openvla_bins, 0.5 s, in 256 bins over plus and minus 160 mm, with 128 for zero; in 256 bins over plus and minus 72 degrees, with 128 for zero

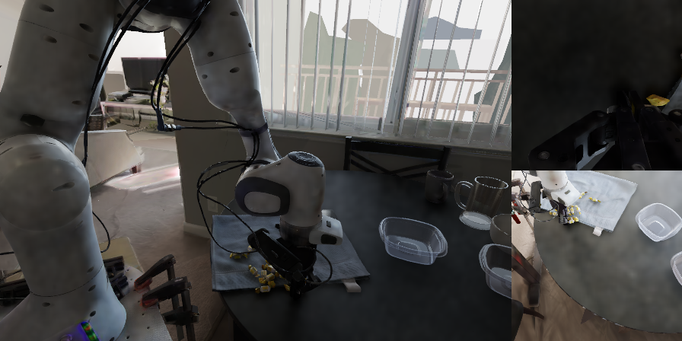R 95 293 690, 0 92 39, -56 -32 76, 7. Camera 557, 0 -92 -40

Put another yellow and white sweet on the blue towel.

132 103 111 128 128 128 1
